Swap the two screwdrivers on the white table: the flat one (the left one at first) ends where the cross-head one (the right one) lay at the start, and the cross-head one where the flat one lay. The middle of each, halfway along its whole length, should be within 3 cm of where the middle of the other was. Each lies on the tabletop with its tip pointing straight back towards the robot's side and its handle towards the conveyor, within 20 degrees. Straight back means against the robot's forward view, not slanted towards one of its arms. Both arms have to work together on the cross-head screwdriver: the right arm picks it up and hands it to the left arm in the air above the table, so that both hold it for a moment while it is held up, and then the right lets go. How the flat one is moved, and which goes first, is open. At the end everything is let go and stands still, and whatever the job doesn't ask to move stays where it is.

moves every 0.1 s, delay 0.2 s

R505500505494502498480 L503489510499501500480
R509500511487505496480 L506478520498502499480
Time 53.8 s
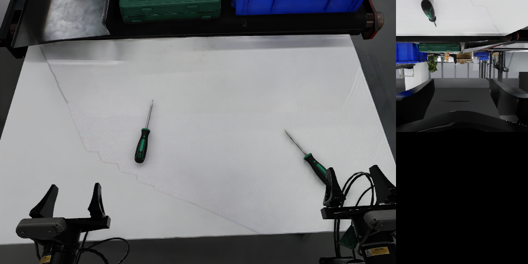C564 R578644297494505600400501494086 L433650290496521598400500496086

R509498511488504496490 L506473520501502499490
R512497512487505493500 L509464528501503499500
R514502513484505490500 L512467535496504498500
R517508514480505488500 L515474541491504498500
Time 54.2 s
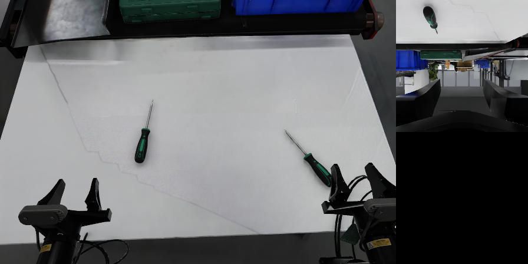C564 R580646299498519598400503497066 L434650294497531595400499498067

R518512513479504487500 L516480543489504498500
R518515511478502488500 L517489541488504498500
R517517510478500488500 L517495539486503498500
R516519508478498489500 L517502536485503499500
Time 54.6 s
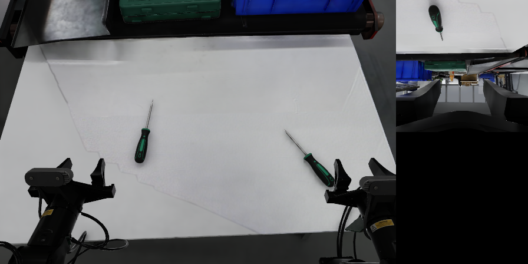C564 R585652303505542590401514499066 L438648306502549587400500502067

R515521507478497491500 L517507534484503499500
R513522505478495493500 L517511531484503500500
R511522503478494494500 L518513528484503500500
R509524501478492496500 L519516525484503500500
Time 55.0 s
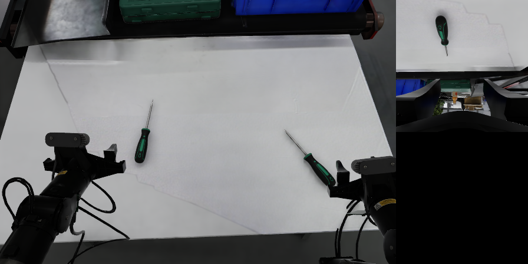C564 R590659304509563577404525491066 L442655316504570571400501505067

R507526500478491498500 L519517523484502500500
R504527498478489500500 L520520520484502501500
R502527497478487502500 L520522517484502501500
R499528495479486505500 L519523514483502501500
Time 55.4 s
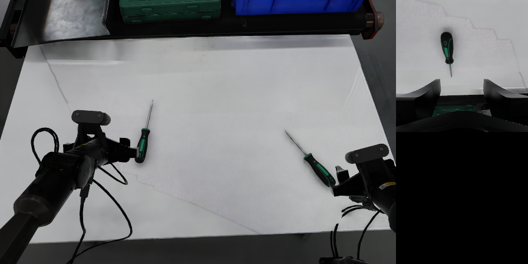C564 R593668304506580560407526475066 L447666322505585552400500509067

R496526494481485507500 L517522511485502502500
R493518494487489507500 L513511507490501501500
R491514494490490507500 L511507504492501500500
R489512494491491508500 L509504503494500500500
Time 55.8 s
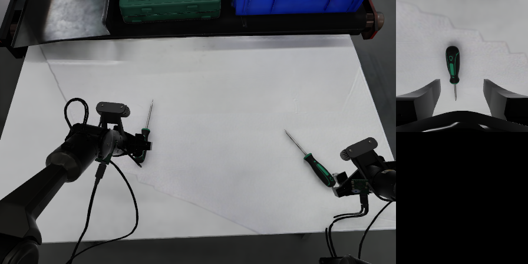C564 R594676304498590544410518460066 L451676325503594535401499511067

R489512494491491509500 L510504503494500500500
R488509493492492509500 L509501502495500500500
R488505493494494508500 L507496501
R487504493495495507500 L506493501499499499500
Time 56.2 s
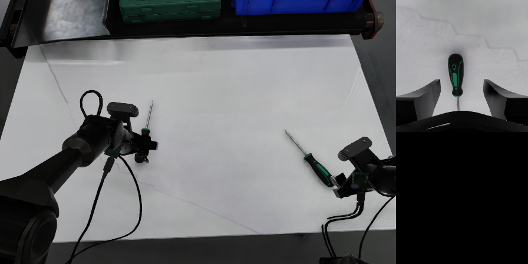C564 R594682304491593536414510451066 L453683326502597524401498513067

R486504493495496507500 L505493501
R486504494495496508500 L505493501499499499500
R487504494496496508500 L505494501
R487503495496496507500 L506493502500499499500
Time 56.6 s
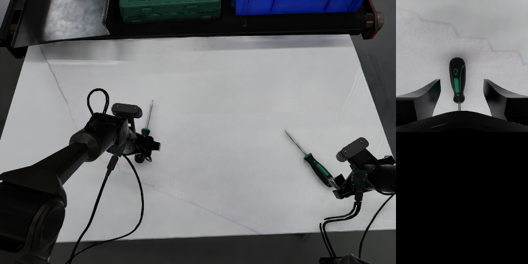C564 R594684304488594533415507448066 L454686326501598521401498514067

R487501494496496507500 L506492501
R488499495497497506500 L505488502
R488497495498498506500 L504486502
R488496494498498506500 L504484503502499498500
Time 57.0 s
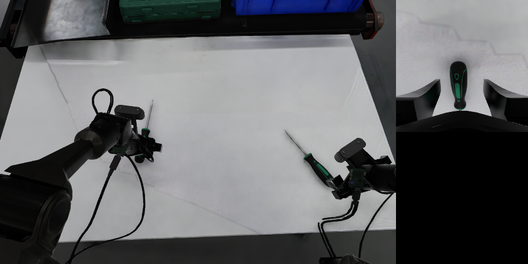C564 R594686304485594530416504445066 L454689326500598518401498514067

R488496494498498506500 L504484503502499498500
R489496494498498506500 L504484502502499498500
R489496494498499505500 L503485501
R490497494498499504500 L503486501
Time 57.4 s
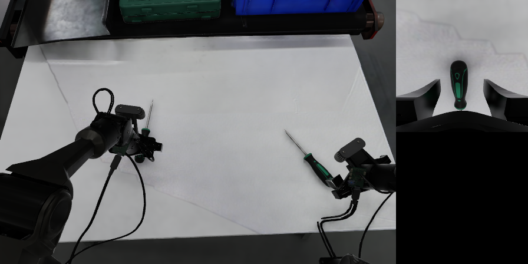C564 R593686304484594531416504445066 L455688326501598518401498514067

R493497495498499503500 L502489501
R495497497 L501493501
R498498499 L501497500
hold
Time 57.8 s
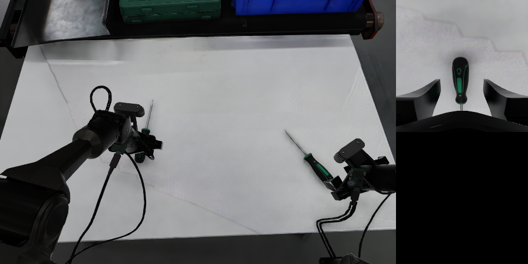C564 R591685303481594528417500444066 L455685326502598519401499513067

hold
hold
R498506503501499500500 L500506502
R496511506 L501512504
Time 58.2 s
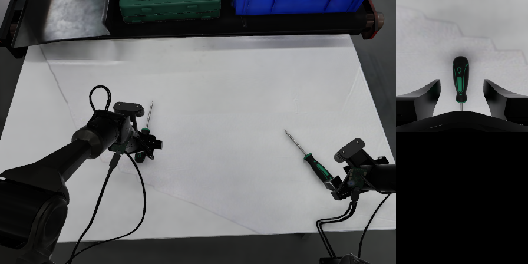C564 R591685303480594528417499444066 L455685326502598520401499513067

R494522509 L501523506
R493533509 L501533508
R495533505 L501534507
R497529502498501499500 L500530504
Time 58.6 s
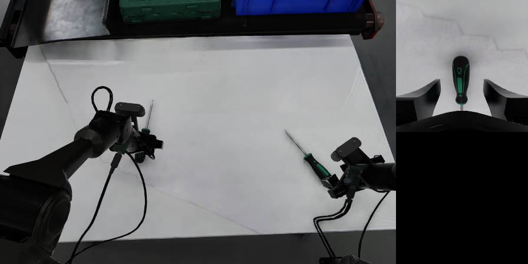C564 R589690305480593529417499444066 L456689328502598520401499513067

R499518500 L500520501
R498511497 L500513498
R499507496 L499508497
R498506495 L499507496
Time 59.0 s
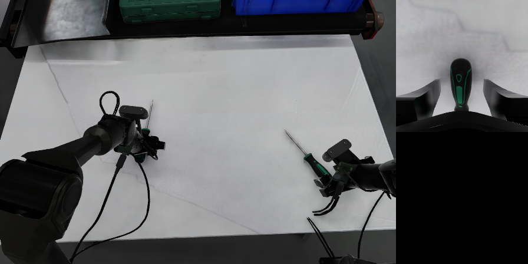C564 R589695307481594530416501446066 L456695330502598521401500513067

R498506495 L498507496
R498505495 L498507496
R499504496 L499506496
R499502498 L499504498
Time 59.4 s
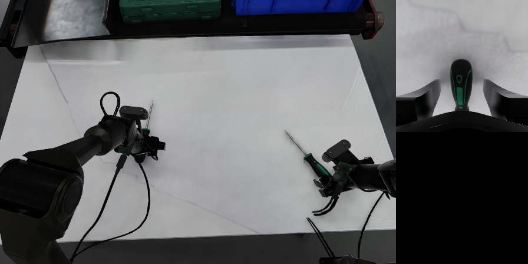C564 R589696307481594529416500445066 L456696330502598520401499513067

R500501499500499500460 L500502499500500500460
R500501499500499500460 L500501500500500500460
R500500499500500500460 L500500500500500500460
R500500500500500500467 L500500500500500500468
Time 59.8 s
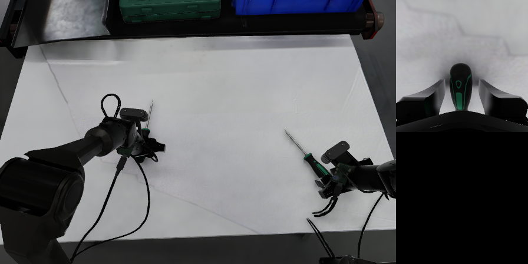C564 R589697306481594528417500444033 L456697329502598520401499513033

R500500500500500501469 L500500500500500500470
R500500500500500500469 L500500500500500500470
R500500500500500500470 L500500500500500500470
R501495498 L500491498
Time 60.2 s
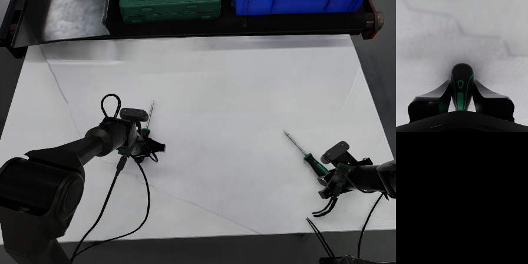C564 R589697306481594528417500444031 L456697329502598520401499513031

R502489497 L499483496
R503483496501498498490 L507474492500506501490
R503478497502496496490 L515468491500512501490
R505476500504493493490 L523471490500519501490
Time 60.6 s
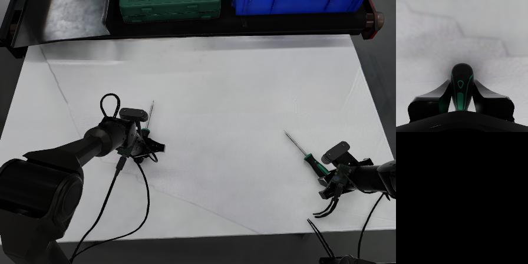C564 R589695305481594528417500444031 L456694328502598519401499514030

R505477503505491491490 L528474492500522501475
R504480507506489489490 L530478493500523501475
R503483511507488487490 L531480494501523500479
R502485514508488487490 L531482493501523500479
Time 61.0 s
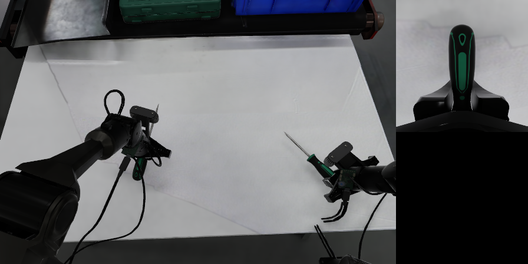C564 R590690304486595529423508437031 L464688324505599516407498537022

R502485517510488487490 L531484492501523500479
R502485520511488487490 L531485491500523500490
R501485521512488487490 L531485490500523500490
R498486522513488487490 L531486489501523499490
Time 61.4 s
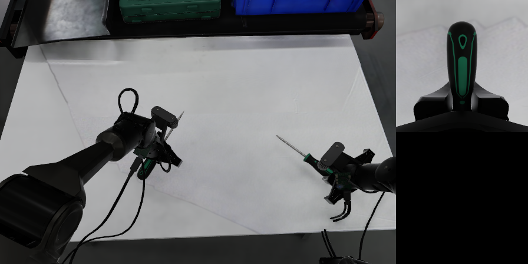C564 R589687306491594532435519427031 L474686322508599514420498560022

R497485523513488487490 L530488488501523499490
R496483524514487488490 L530489487501523499490
R494482525515487489490 L530489487500523499490
R492481526516487489490 L531490486500523498490
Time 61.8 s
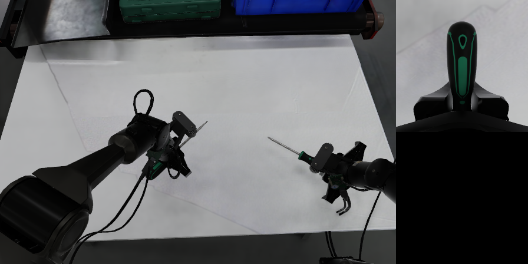C564 R586686309496592539450531419031 L483684318512599511439499579022

R490479527517486489490 L530492485500523498490
R488478527518486490490 L530495483500523499490
R486477528518486491490 L530496483500524499490
R485476528518486492490 L530497482500523498490
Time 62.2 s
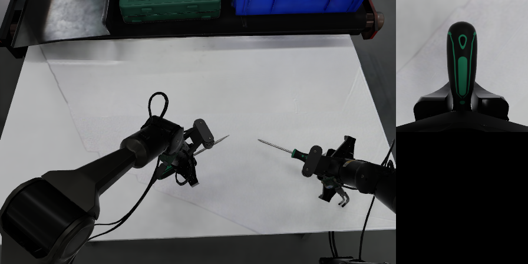C564 R582684313496588547466543416031 L493683314515599508462499593022

R485475527518487493490 L528497482499522498490
R490477524516491495490 L521496487499515498490
R492478522515493496490 L517497489499512498490
R492478521514493496490 L515498490500510498490
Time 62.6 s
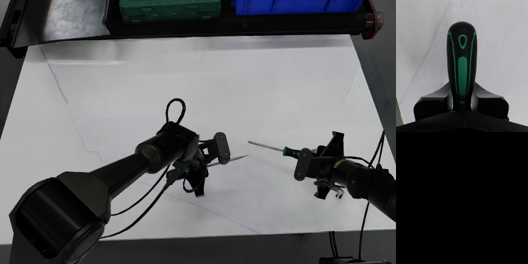C564 R577682316494584553480551417031 L502684309518598503486499599022

R493478521514494496490 L515498490500510498490
R494478520514494497490 L515498492500509498490
R496479520513496497490 L512497496500505498490
R496479519513496498490 L511497498500503498490
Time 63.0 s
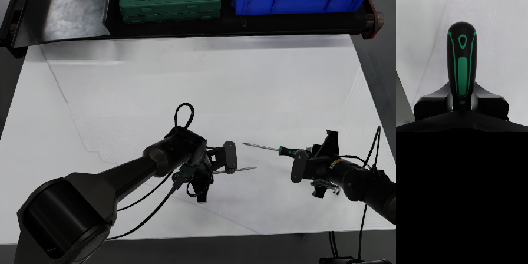C564 R575681318493583556485554417031 L505685305518598501498500600022

R496479519513496498490 L510498499500503498490
R495478519513496498490 L511499498500503498490
R495478520513496498490 L511500498500503498490
R496478520513497499490 L510498499500502497490
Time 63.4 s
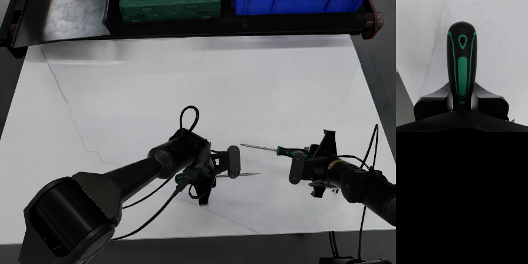C564 R574681318492582557489556418031 L507686304518598500502500600022

R498479519512498499490 L508496500
R498479518512499500490 L507494501
R499480518511499500490 L505494500
R499480518511499500490 L505494500
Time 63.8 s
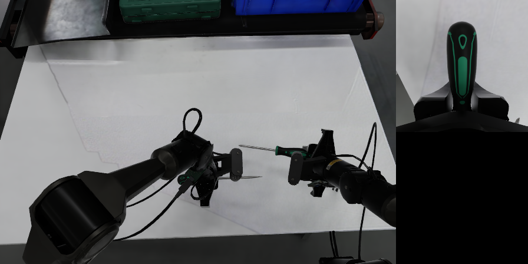C564 R573680318491581558491557419031 L508687304519598499505500600022

R499480518511499500490 L505494500
R499482517510500500490 L504495500
R499486513508500500490 L503496500
R499490509505500500490 L502496500
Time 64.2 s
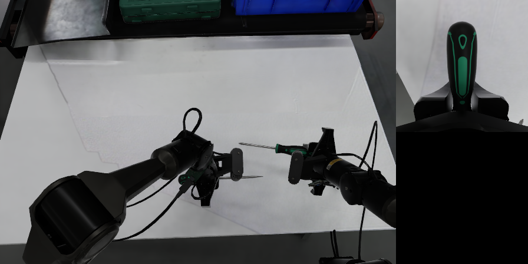C564 R573678321491578562492561422031 L509687304520598499504500600022

R499494505 L501497500
R500497502 L500498500
hold
hold
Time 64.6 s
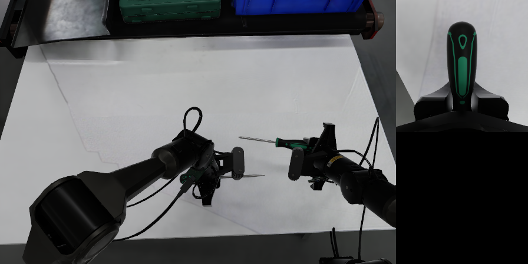C564 R573676323491575565493565424031 L509686304521598500504499600022

hold
hold
hold
L501505500
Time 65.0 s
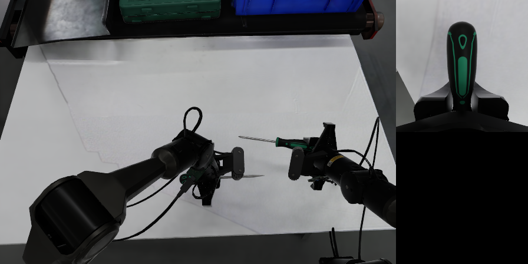C564 R573676323491575565492565424031 L509686304520598499504500600022

L501511500
L501520500
L501530500
L499533499
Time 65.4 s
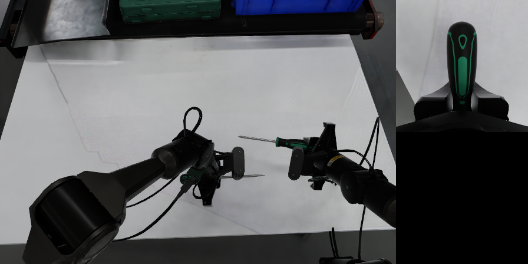C564 R573676323491575565492565424031 L510687305522598500504499600022

L498531498
L497521498
L497514498
L497510497
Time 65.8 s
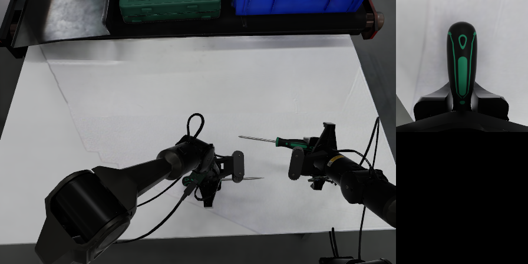C564 R573676323491575565492565424031 L511694305522598500504499600022

L496509497
L496509497
L496509497
L497507498499500502514
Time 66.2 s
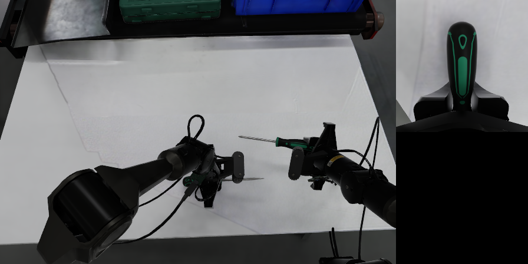C564 R573676323491575565492565424031 L511695305522598500504499600022

L498504499500500501509
L499502499500500501507
hold
L498501500
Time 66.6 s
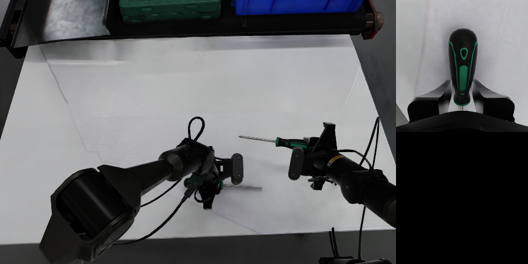C564 R573676323491575565492565424031 L510696304521598500504500600031

L498501500
hold
hold
L499501500500500500527
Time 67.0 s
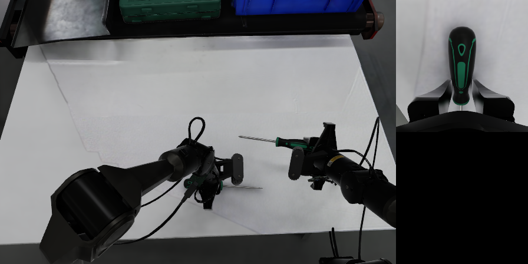C564 R573676323491575565492565424031 L510696304520598500504499600031

L499500500500500500527
L500500500500500500515
hold
hold
